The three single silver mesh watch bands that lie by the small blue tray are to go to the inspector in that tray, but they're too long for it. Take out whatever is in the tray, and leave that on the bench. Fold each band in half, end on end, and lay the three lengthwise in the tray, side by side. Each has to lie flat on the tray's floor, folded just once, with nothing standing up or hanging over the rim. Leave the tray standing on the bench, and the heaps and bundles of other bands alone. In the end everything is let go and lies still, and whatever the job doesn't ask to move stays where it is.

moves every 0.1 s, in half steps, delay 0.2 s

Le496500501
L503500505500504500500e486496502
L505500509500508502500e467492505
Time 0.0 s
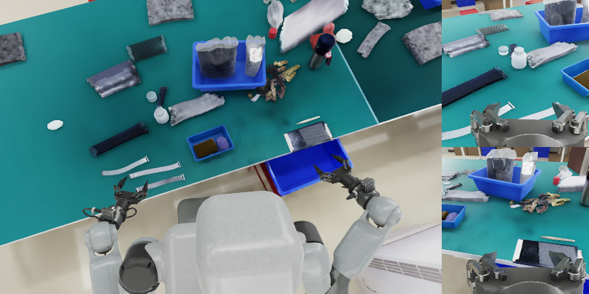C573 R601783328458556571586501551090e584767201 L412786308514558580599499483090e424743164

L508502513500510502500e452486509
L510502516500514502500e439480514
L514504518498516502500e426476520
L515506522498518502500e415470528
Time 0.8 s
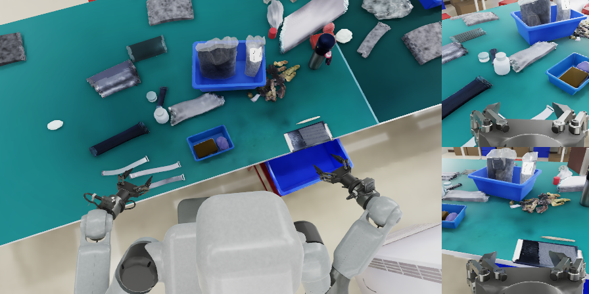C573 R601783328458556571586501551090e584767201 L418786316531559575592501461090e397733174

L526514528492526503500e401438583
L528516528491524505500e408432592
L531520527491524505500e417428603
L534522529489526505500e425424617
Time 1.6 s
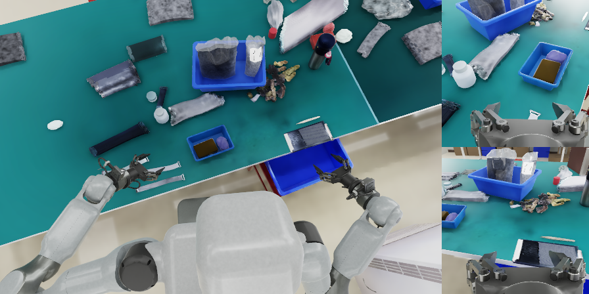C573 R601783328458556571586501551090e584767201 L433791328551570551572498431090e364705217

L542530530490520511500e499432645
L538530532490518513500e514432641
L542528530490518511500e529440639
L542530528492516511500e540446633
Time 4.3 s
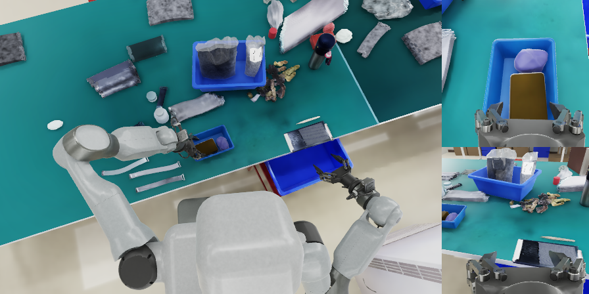C573 R601783328458556571586501551090e584767201 L476820351544587520540500409080e403680307

L512524516
L506510513500498500480
L503502505500500500480
L502498502500500500486
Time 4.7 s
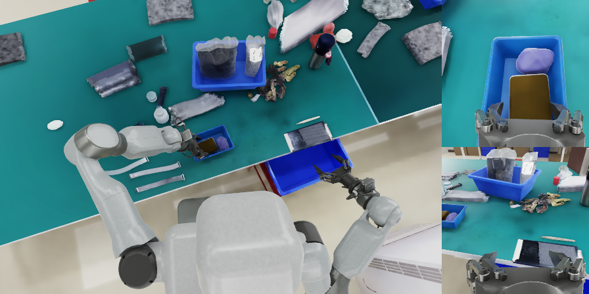C573 R601783328458556571586501551090e584767201 L478825353544587520541500409074e406685310

hold
hold
hold
hold
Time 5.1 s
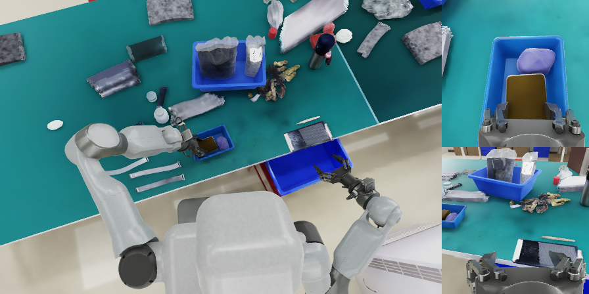C573 R601783328458556571586501551090e584767201 L478825353544587520541500409061e406684310

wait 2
L502480500
L502460500
L504438503
L504426501
L506434501
L504450499
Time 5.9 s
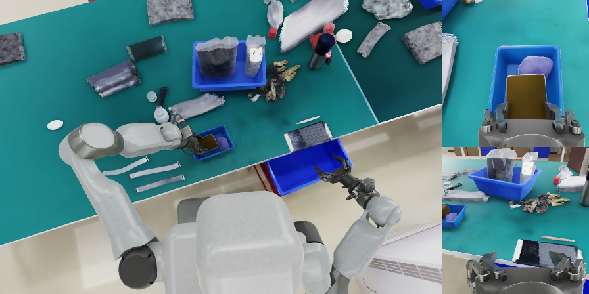C573 R601783328458556571586501551090e584767201 L478814354544588520541500409061e405678308

L501476496
L500492498
hold
hold
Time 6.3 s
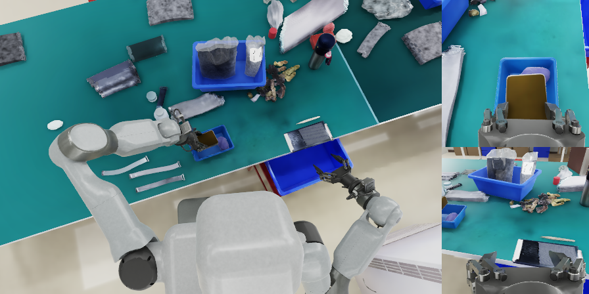C573 R601783328458556571586501551090e584767201 L479807354544587520541501409061e404672305

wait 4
L523500509
L546500517500498500500
L586498534502496498500
L609500544502494498500
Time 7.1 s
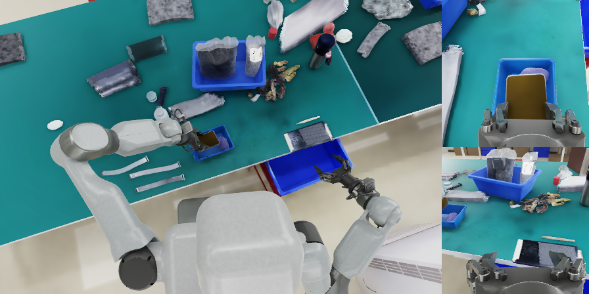C573 R601783328458556571586501551090e584767201 L483807355544588520542500409061e407674308

L622498548502494498500
L620498549502494500500
L618502549502494500500e568554534
L618504549502492498500e566564530
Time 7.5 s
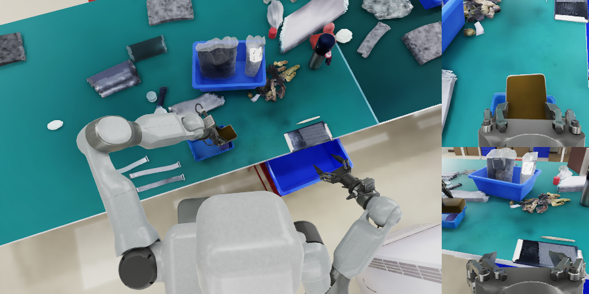C573 R601783328458556571586501551090e584767201 L507808363543588522546500411061e421680315

L582538536500494498500
L549568523
L512574512
L503562507e500568502
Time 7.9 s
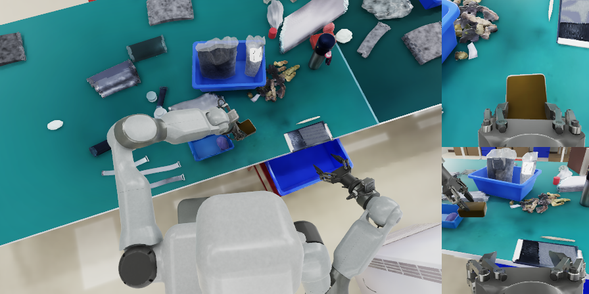C573 R601783328458556571586501551090e584767201 L524815370542587524549500413061e432691320

L499546506e490558499
L502536502
L501514506502498498522
L501504504502500500522
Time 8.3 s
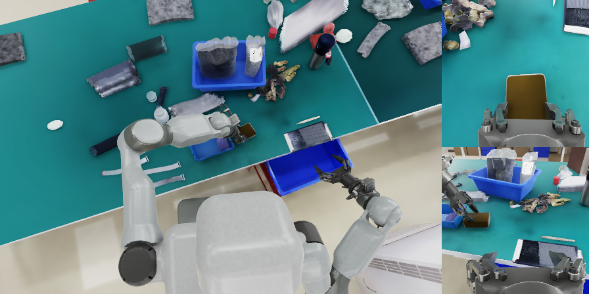C573 R601783328458556571586501551090e584767201 L524825370542588524549500413061e434701321

L502500502500500500515
hold
hold
hold
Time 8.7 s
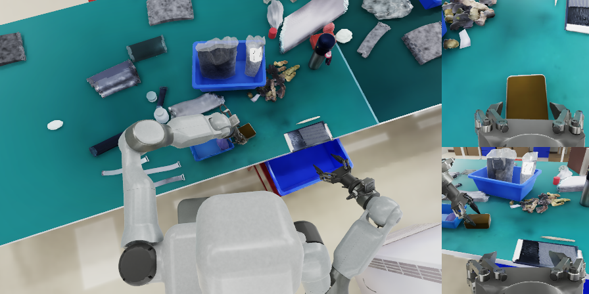C573 R601783328458556571586501551090e584767201 L524826371542587524550500413082e434702321

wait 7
L500470500
L500440498
L475420488502472502494
L452422471499444504493
L459454450492438501493
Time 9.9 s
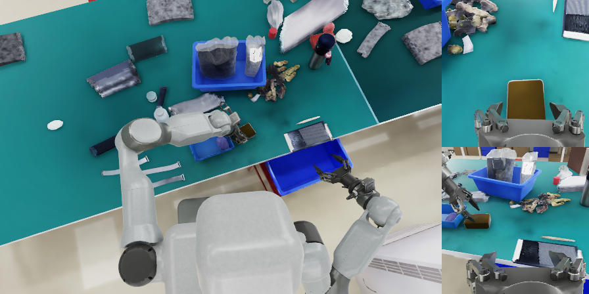C573 R601783328458556571586501551090e584767201 L522816372539587530559501419081e430698320

L472480456492436499500
L467498459492432501500
L464502456492430501500
L463502460492430501495
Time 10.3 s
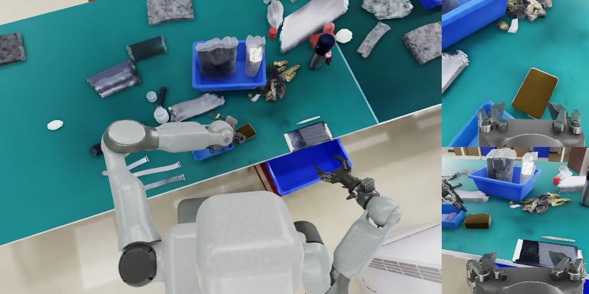C573 R601783328458556571586501551090e584767201 L512810364519590540591499459074e422699318

L461502460492430501495
L465502463492434501494
L467502463492436501500e506536499
L473502474496450499500e504528499
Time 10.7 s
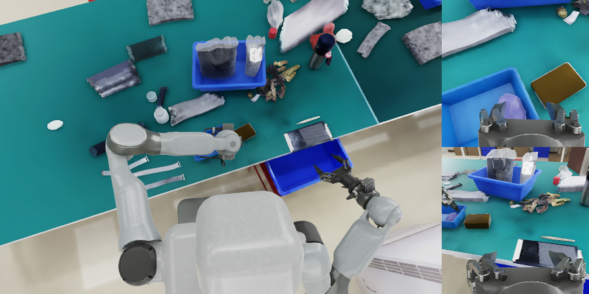C573 R601783328458556571586501551090e584767201 L503810357497592539599499511069e423705318

L483502479496464499500
L490500488498482502500
hold
hold
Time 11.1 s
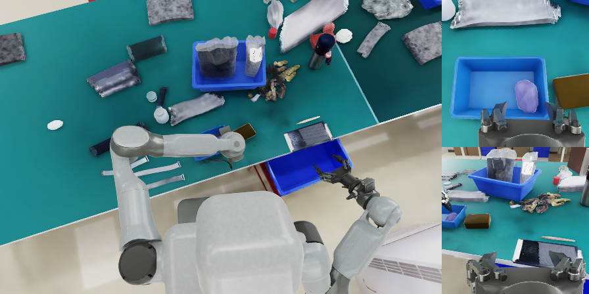C573 R601783328458556571586501551090e584767201 L499810352486593534592500538067e424709318

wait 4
L497522508500496500492
L494544515500492500492
L492550515498494500493
L494544513
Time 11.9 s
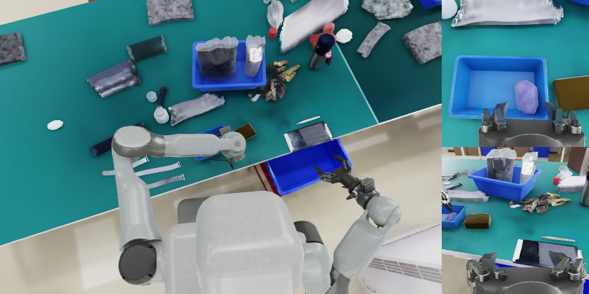C573 R601783328458556571586501551090e584767201 L499814354485593534591500541061e425711318

L492538513
L489536508
L485532508
L483530506
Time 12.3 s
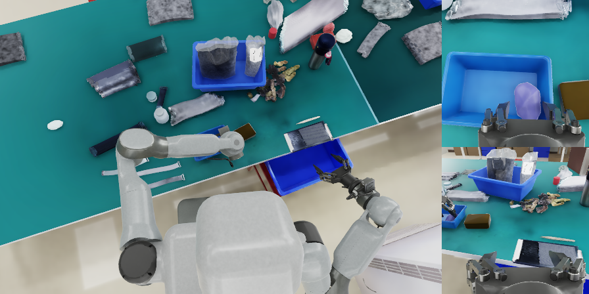C573 R601783328458556571586501551090e584767201 L497822356485593533591500542058e426716317

L488518502500498500473
L494506499500498500473
L500500502500500500483
L500500500500500500492
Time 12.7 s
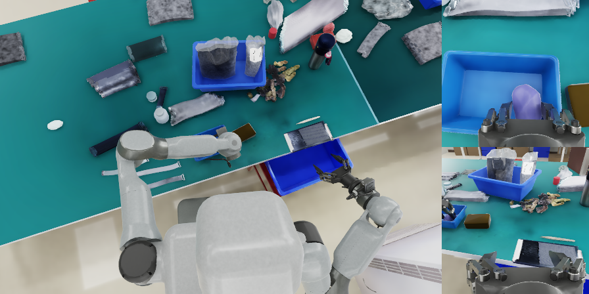C573 R601783328458556571586501551090e584767201 L495826357485593533591500542040e425718316

L500500500500500500493
L500500500500500500493
L500500500500500500493
L500500500500500500504
hold
L498480500500500500490
L496460501
L497436506500500500504
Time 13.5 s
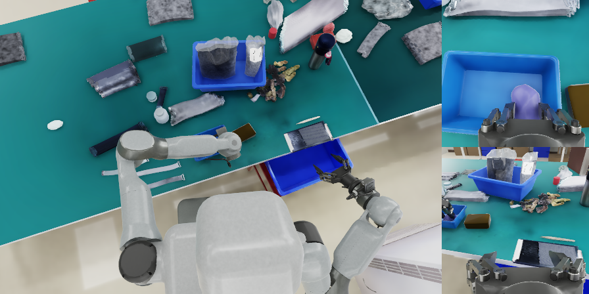C573 R601783328458556571586501551090e584767201 L495825357484593533591500542039e425716317

L497422504
L499430504
L500446502
L500472498
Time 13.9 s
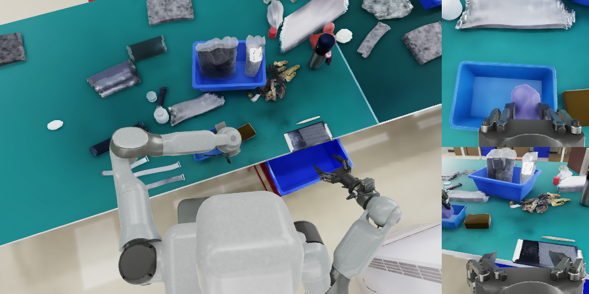C573 R601783328458556571586501551090e584767201 L494812358484593533590500543038e422710317

L502490500
hold
hold
L475498503500512500500
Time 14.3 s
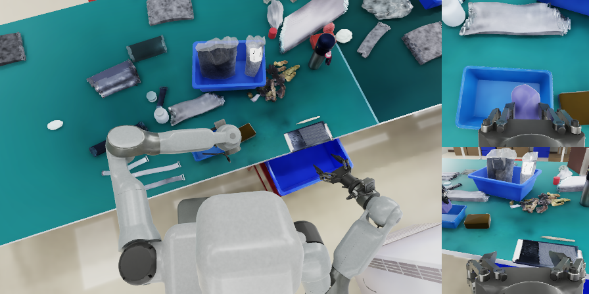C573 R601783328458556571586501551090e584767201 L494808358484593533590500543038e418707316

L451498505500524500500
L410500509502536500500
L390500507500548500500
L372500506500552502500
L376498507500554500500
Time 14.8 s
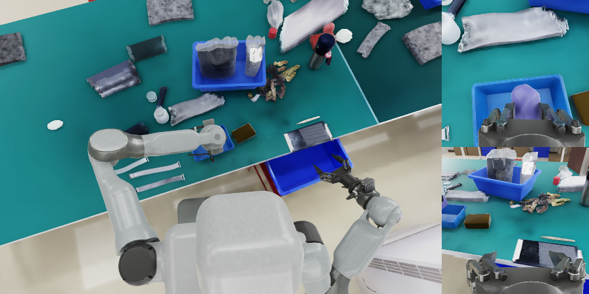C573 R601783328458556571586501551090e584767201 L478809360494593536599500516038e404702309

L374500504500552500500
L374498508500550502500
L378504509498552502500e447452436
L377510513500554502500e466448453
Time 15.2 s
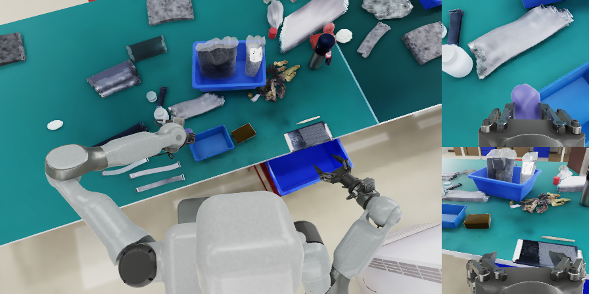C573 R601783328458556571586501551090e584767201 L453808361510593536597500474038e384694294

L406542511499530504500
L441572506500506502500
L482574497e524512532
L490562497e529504536
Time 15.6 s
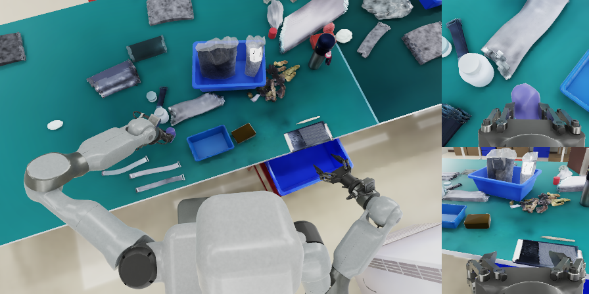C573 R601783328458556571586501551090e584767201 L436816364518593533587500451038e379689288

L498542502
L496536501
L498520500500500500524
L500506500500500500524
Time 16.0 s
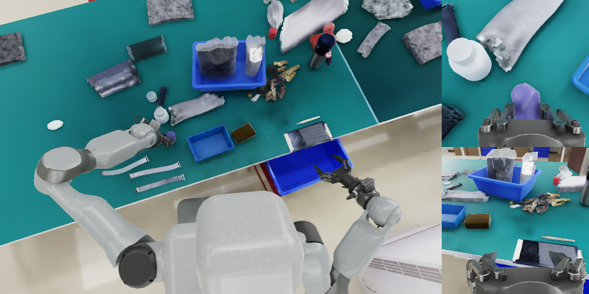C573 R601783328458556571586501551090e584767201 L435826363518593532587500451038e382692292

L500500502500500500516
hold
hold
hold
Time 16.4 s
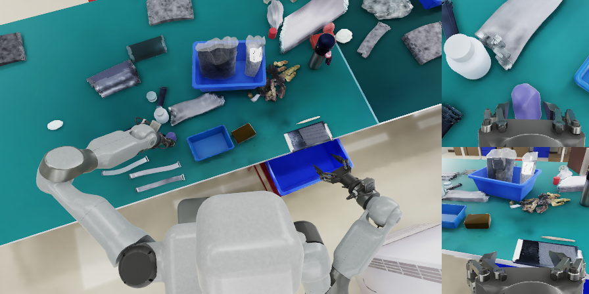C573 R601783328458556571586501551090e584767201 L434827363518593532587500451060e383692292

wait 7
L500472498
L500442498
L484426486500512502500
L467426465497524504500e485422464
L437460432495538505488e486424460
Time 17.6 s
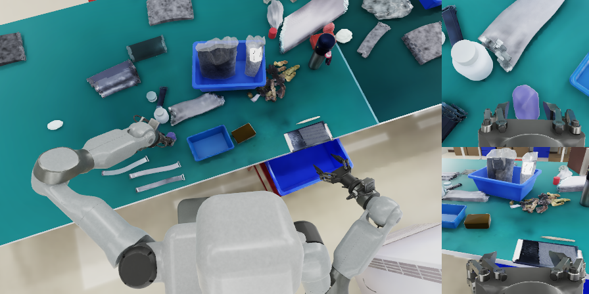C573 R601783328458556571586501551090e584767201 L434818362519593531585500447060e381686289

L417488413493552509488
L406512398488554510483
L410514406493554509489
L410528406495542507494
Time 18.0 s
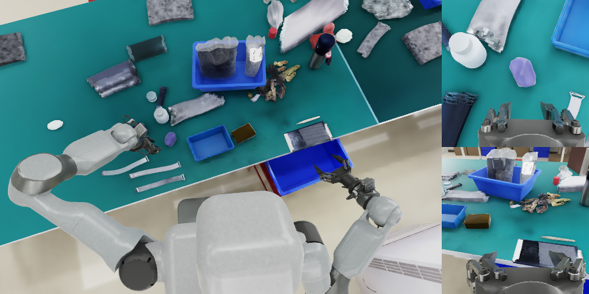C573 R601783328458556571586501551090e584767201 L419813346522596518561501420047e377675281

L414538407495530505500
L427542415495524505500
L436540428497522504500
L453530449498516502500
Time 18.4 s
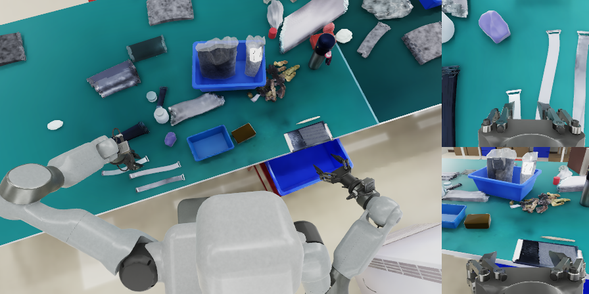C573 R601783328458556571586501551090e584767201 L401820327521597509537501407041e374674274

L463522462497510504500e498502498
L484510484500506502500
L495504495
hold
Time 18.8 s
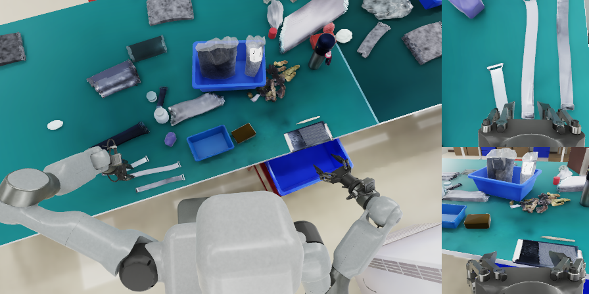C573 R601783328458556571586501551090e584767201 L394825319520598506528500404041e372674272

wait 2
L502504502
L504510501
L506512501
L506510503
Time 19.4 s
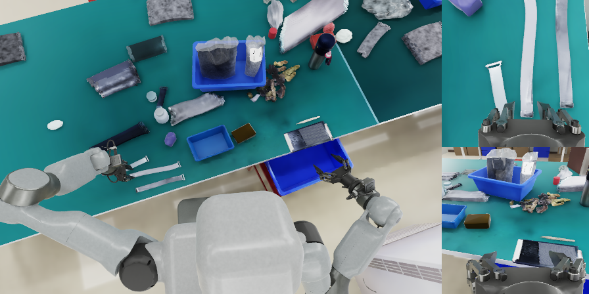C573 R601783328458556571586501551090e584767201 L394826319520598506528500404041e373675273

L504510503
L504510503
L504508501
L504506503
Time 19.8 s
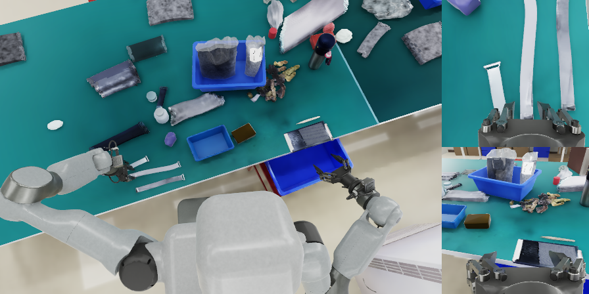C573 R601783328458556571586501551090e584767201 L395828319520598506528500404041e373676274

L502506502
L502506502
L502506502
L502506502
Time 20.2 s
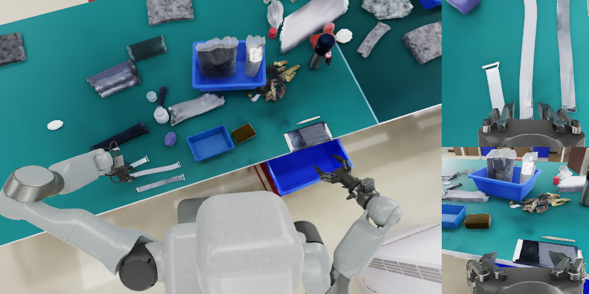C573 R601783328458556571586501551090e584767201 L395830319520598506528500404041e373678275

L502506502
L502504502
L500500500
L500500500
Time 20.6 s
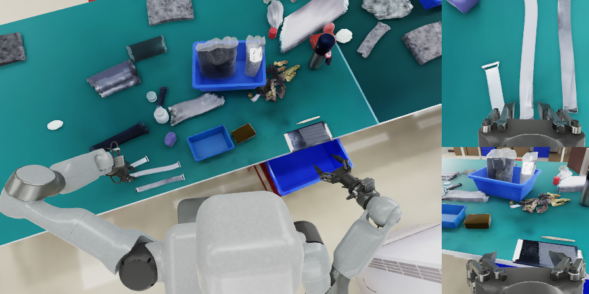C573 R601783328458556571586501551090e584767201 L395831320520598506528500404041e373678276

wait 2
L500502500
L500504500
L500504500500500500474
L500504498500500500474
L498500498500500500483
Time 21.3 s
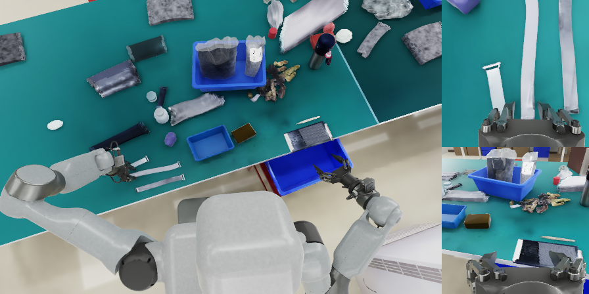C573 R601783328458556571586501551090e584767201 L396831320520598506528500404033e373678276

L498498498498500500493
L498500498498500500493
L500500500500500500493
L502480500
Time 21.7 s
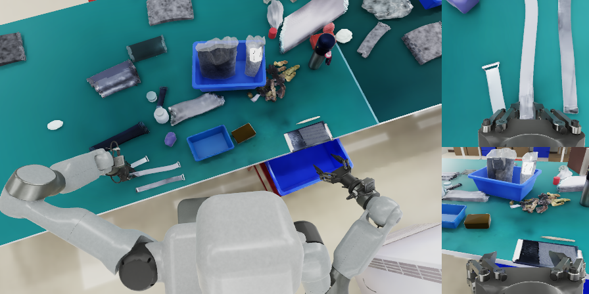C573 R601783328458556571586501551090e584767201 L395831319520598506528500404023e373678276

L502460500
L502432500
L502414498
L504400501
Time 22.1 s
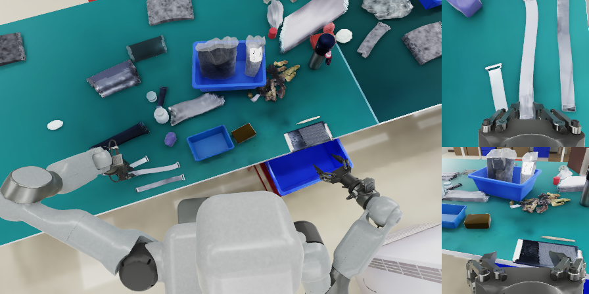C573 R601783328458556571586501551090e584767201 L395823319520598506528500404023e373673271

L502394500
L502392500
L502390500
L504390501
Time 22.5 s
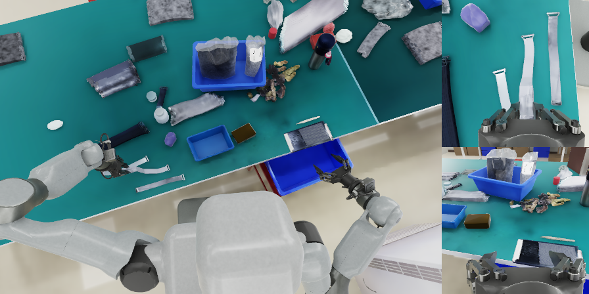C573 R601783328458556571586501551090e584767201 L395802319521598506528500404023e373660260

L502392502
L500396500e532438458
L500400500e534440460
L500422500
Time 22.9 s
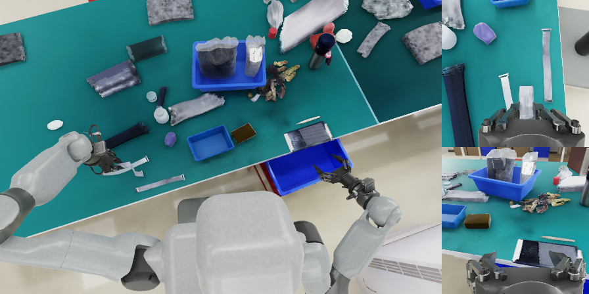C573 R601783328458556571586501551090e584767201 L395780319521598506528500404023e377648250

L500442500
L500472498
L502490500
hold
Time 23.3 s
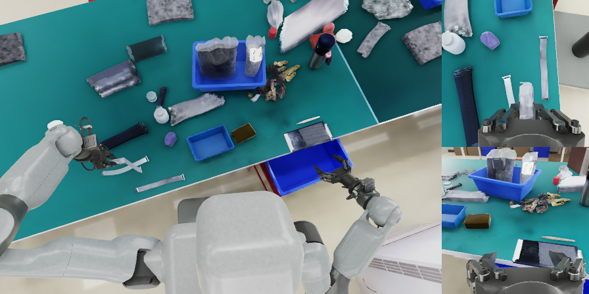C573 R601783328458556571586501551090e584767201 L395767320520598506528500404023e382641245

hold
hold
hold
hold
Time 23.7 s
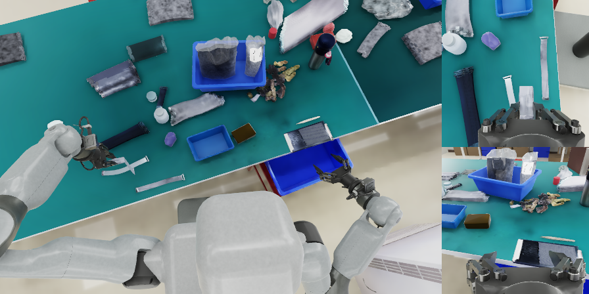C573 R601783328458556571586501551090e584767201 L395767320520598506528500404023e382641245

hold
hold
hold
hold
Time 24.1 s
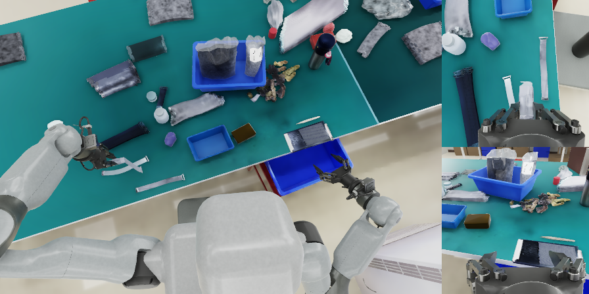C573 R601783328458556571586501551090e584767201 L395767319521598506528500404023e382641245

hold
hold
hold
hold
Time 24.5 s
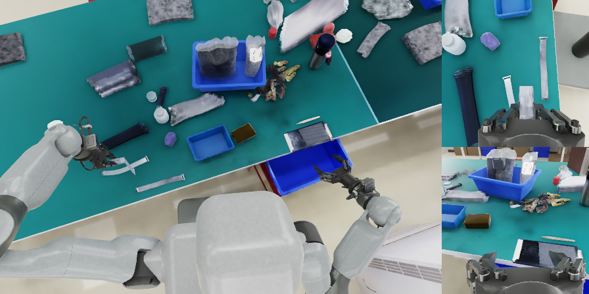C573 R601783328458556571586501551090e584767201 L395767319520598506528500404023e382641245

hold
hold
hold
hold
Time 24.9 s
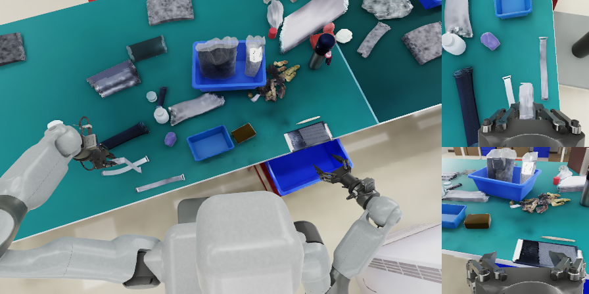C573 R601783328458556571586501551090e584767201 L395767319520598506528500404023e382641245

hold
hold
hold
hold
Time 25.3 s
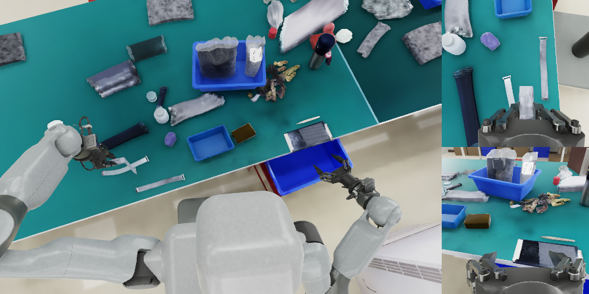C573 R601783328458556571586501551090e584767201 L395767319520598506528500404023e382641245

hold
hold
hold
hold
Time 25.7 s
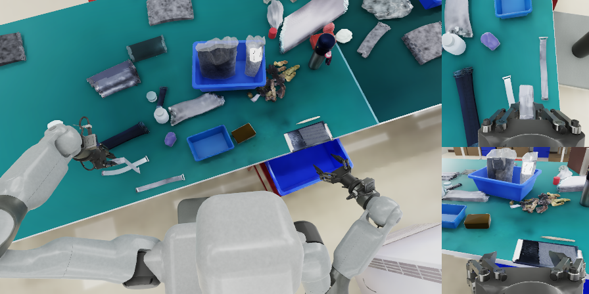C573 R601783328458556571586501551090e584767201 L395767319520598506528500404023e382641245

hold
hold
hold
hold
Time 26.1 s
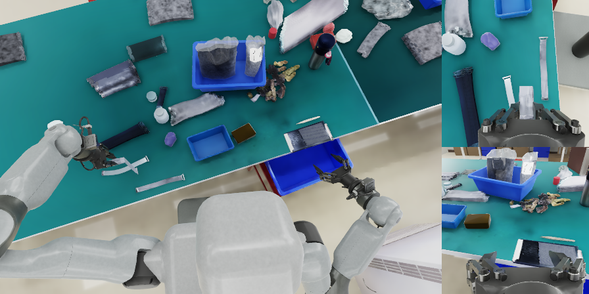C573 R601783328458556571586501551090e584767201 L395767319520598506528500404023e382641245

hold
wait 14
L506500503
L512500504
L529502508
